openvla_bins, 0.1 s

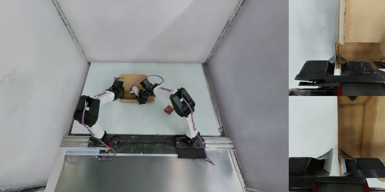R -38 47 1071, -64 39 66, 6 -83 55, 26. L -189 -8 1092, 3 -14 99, 100 3 -3, 8. Camera 985, -1 -50 -87

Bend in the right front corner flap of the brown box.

128 128 128 128 128 129 77 128 128 128 128 128 128 2
